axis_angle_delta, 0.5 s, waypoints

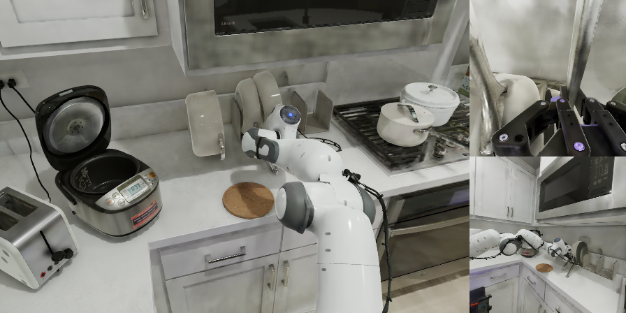R 914 -190 71, 69 -1 -72, -7 99 -8, 11. Camera -153 253 810, 78 -24 -58, -30 -95 0

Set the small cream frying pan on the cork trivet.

position: -2.4 0.3 7.6; rotation: 0.59 -0.79 0.17 6.6; gripper: 0.0
